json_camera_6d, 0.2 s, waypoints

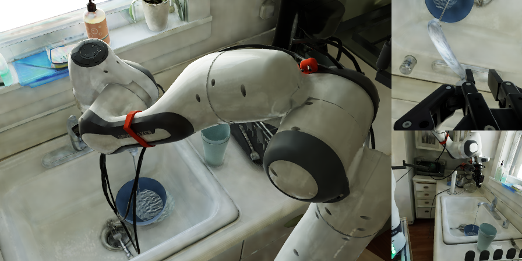R -243 5 1071, -14 43 89, -75 54 -38, 24. Camera 1071, 0 -67 -74
{"arm": {"position": [-0.243, 0.005, 1.071], "rotation": [0.646, 0.722, -0.248, -0.751, 0.542, -0.378], "gripper": 0.024}}

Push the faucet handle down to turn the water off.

{"arm": {"position": [-0.275, -0.020, 1.093], "rotation": [0.597, 0.771, -0.222, -0.785, 0.505, -0.358], "gripper": 0.015}}
